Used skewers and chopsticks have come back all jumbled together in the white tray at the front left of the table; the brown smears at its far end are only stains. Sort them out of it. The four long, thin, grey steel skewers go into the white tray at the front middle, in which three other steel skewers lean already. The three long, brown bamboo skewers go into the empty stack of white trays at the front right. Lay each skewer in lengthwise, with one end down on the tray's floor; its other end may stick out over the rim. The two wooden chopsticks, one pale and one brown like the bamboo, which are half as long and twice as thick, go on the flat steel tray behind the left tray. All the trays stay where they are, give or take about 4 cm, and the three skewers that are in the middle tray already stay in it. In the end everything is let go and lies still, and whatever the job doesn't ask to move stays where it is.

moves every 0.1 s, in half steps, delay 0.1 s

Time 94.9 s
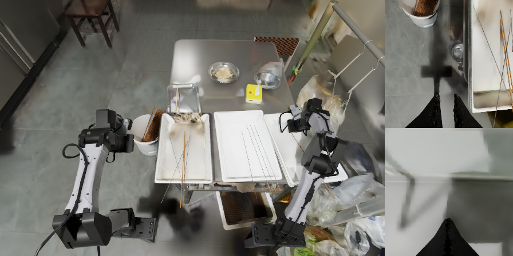C557 R630733398496594535599500513006 L435688350516590540599485493018

R500498498500500502513
hold
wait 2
R500480502502500500500
R501464504506500499500
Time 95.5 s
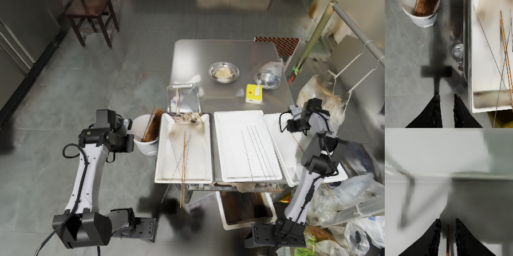C557 R629733398495594534599500513019 L435688350516590540599485493018

R503430506513500494500
R505396511521500491500
R489358509530500488500
R471324506536500485500
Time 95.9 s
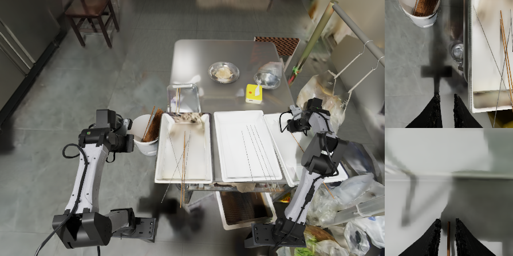C557 R629729398496593536599499513019 L435688350516590540599485493018

R471352504532500488500
R455394502523500491500
R442444494515502496500
R428468482508502499500
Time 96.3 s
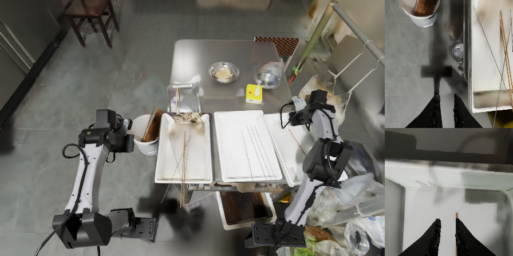C557 R621714397497590544599495515019 L435688350516590540599485493018

R447462493510502497500
R450444499517504494500
R450438499519506493500
R437444489517506494500
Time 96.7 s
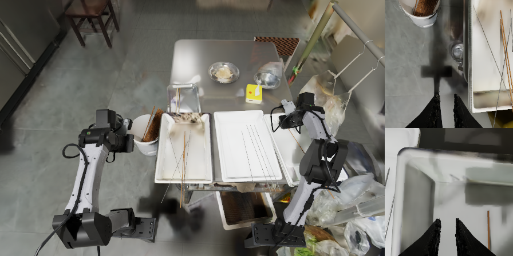C557 R609716393494591541598498518019 L435688350516590540599485493018

R450446497517506494500
R450450499517506494500
R450452495517508494500
R439454490517506496500
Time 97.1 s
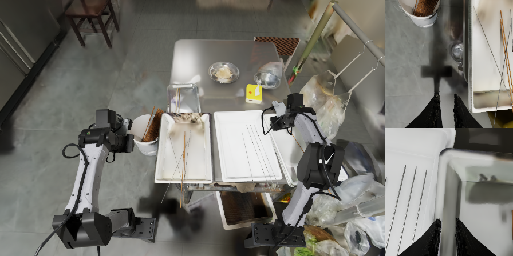C557 R598715390494591540598498519019 L435688350516590540599485493018

R452452497517506496500
R450450499519506497500
R448452497519508497500
R437456489517508496500
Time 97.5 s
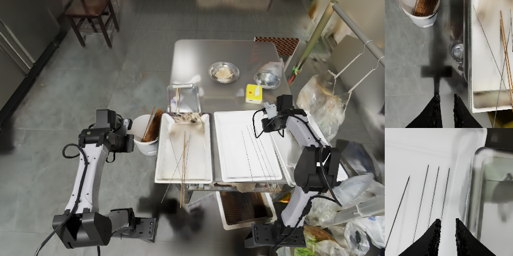C557 R587715387493592539598499520019 L435688350516590540599485493018

R450454497518506498500
R452452499518508498500
R450454497518510498500
R439456492516508498500
